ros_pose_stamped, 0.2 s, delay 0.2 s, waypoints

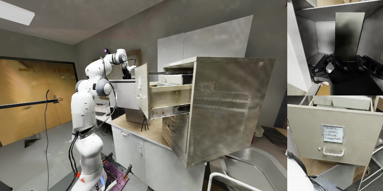R 568 146 605, 26 5 -97, -95 -17 -26, 56. Camera -182 -539 686, 82 53 -23, 53 -84 -4
pose: {position: {x: 0.5676, y: 0.1464, z: 0.6049}, orientation: {x: -0.759, y: 0.638, z: -0.084, w: 0.102}}
gripper: {position: 0.0559}

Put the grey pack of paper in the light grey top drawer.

pose: {position: {x: 0.5730, y: 0.1380, z: 0.5649}, orientation: {x: -0.758, y: 0.649, z: -0.043, w: 0.050}}
gripper: {position: 0.0170}
